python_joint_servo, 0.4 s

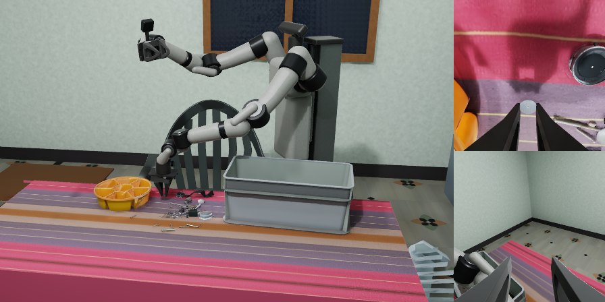R joints -60 16 -14 -75 47 34 -84, 529 43 560, -25 97 3, 96 25 -10, 37. L joints -44 9 -48 -56 -42 2 -73, 552 61 28, 1 -3 -100, -89 46 -2, 15. Camera 922 1757 829, -33 -88 -34, -94 35 0
right.servo_j([-1.044, 0.274, -0.237, -1.305, 0.816, 0.602, -1.464])
right.gripper.move(0.037)
left.servo_j([-0.773, 0.164, -0.840, -0.980, -0.733, 0.043, -1.278])
left.gripper.move(0.015)

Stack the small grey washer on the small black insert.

right.gripper.move(0.038)
left.servo_j([-0.781, 0.272, -0.950, -1.176, -0.659, 0.175, -1.299])
left.gripper.move(0.011)
